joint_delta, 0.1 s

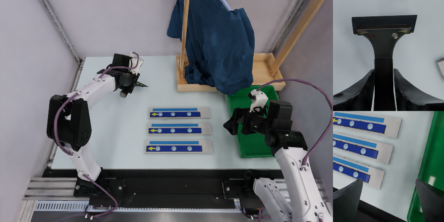R joints -5 45 38 -36 -27 -2, 226 -248 171, 69 40 -60, 28 -91 -29, 88. L joints -14 106 79 -24 -2 16, 452 212 118, 61 -12 -78, -41 -89 -19, 28. Camera -126 11 858, 51 2 -86, 1 -100 -2

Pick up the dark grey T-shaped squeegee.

R500500500500500500501 L464527534447547551472
